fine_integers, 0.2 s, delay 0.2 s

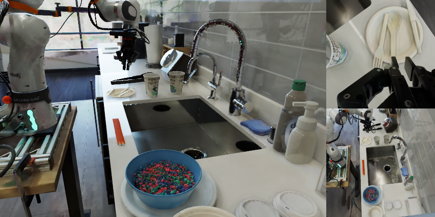R 365 382 134, -18 -29 -94, -83 56 -1, 19. Camera 277 -892 403, 21 91 -37, 97 -22 0
36499,38209,13371,13298,-25031,2455,1853

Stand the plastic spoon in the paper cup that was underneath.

36205,39913,12508,13500,-24775,2368,1805
